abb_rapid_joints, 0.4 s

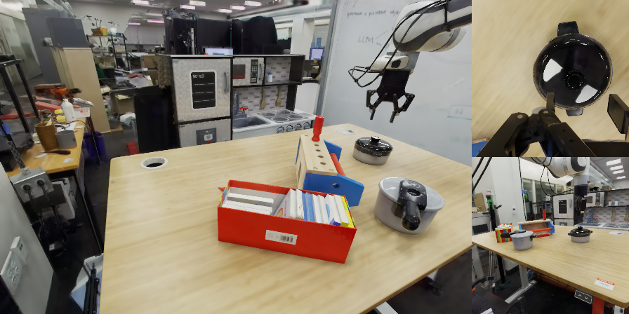R joints -32 29 17 -82 -8 110 -139, 666 -220 161, 0 1 -100, -83 -56 0, 59. Camera 249 639 392, 77 -46 -45, -51 -86 2
MoveAbsJ [-31.7,29.4,17.1,-81.5,-7.9,110.0,-139.5], vmax, fine, tool0;
g_MoveTo 58.6;

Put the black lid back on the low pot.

Stop;
